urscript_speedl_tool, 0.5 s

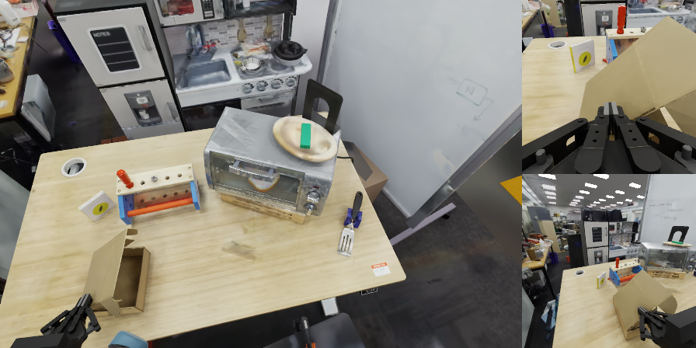R -433 761 118, -9 47 88, 99 0 11, 1. Camera 914, 0 84 55, 100 0 0

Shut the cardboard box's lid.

speedl(in_tool([-0.040, 0.036, 0.021, 0.00, 0.00, 0.00]), a=5)
rq_move(255)
